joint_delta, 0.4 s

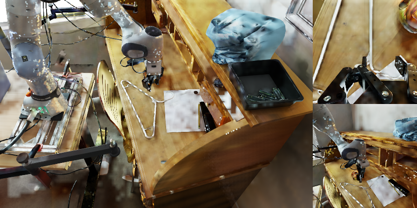R joints 27 17 -13 -135 11 152 44, 495 126 81, -2 4 -100, 62 79 2, 54. Camera 552 -757 1001, -3 64 -77, 100 4 0

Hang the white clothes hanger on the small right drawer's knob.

R495484500483504481487501
